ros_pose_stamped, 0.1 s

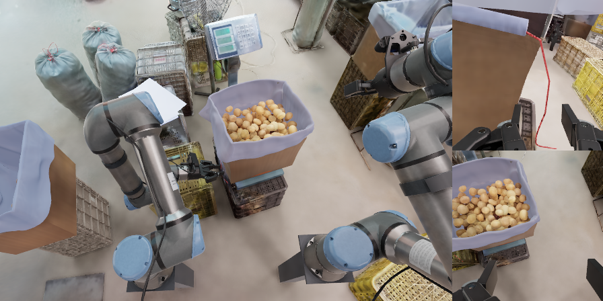R 370 -361 1202, 48 2 -88, 1 -100 -2, 88. L 438 60 614, 18 -93 -33, -92 -28 28, 42. Camera -110 25 1754, 50 0 -87, -4 -100 -3
right_pose: {position: {x: 0.3700, y: -0.3613, z: 1.2018}, orientation: {x: -0.968, y: -0.002, z: -0.249, w: 0.010}}
right_gripper: {position: 0.0876}
left_pose: {position: {x: 0.4377, y: 0.0600, z: 0.6138}, orientation: {x: 0.700, y: -0.417, z: 0.386, w: 0.433}}
left_gripper: {position: 0.0425}

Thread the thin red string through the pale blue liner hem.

left_pose: {position: {x: 0.4373, y: 0.0575, z: 0.6129}, orientation: {x: 0.700, y: -0.417, z: 0.387, w: 0.432}}
left_gripper: {position: 0.0422}
